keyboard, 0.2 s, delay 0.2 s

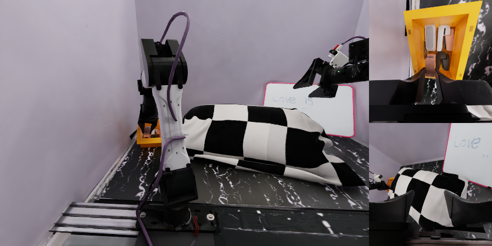R 492 133 708, -30 31 90, 90 40 17, 86. L -170 333 740, -21 87 45, 98 18 11, 25. Camera 406, 0 37 93, 100 -1 0

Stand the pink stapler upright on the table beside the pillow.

L> d16 r7 s25 e2 l1 x25
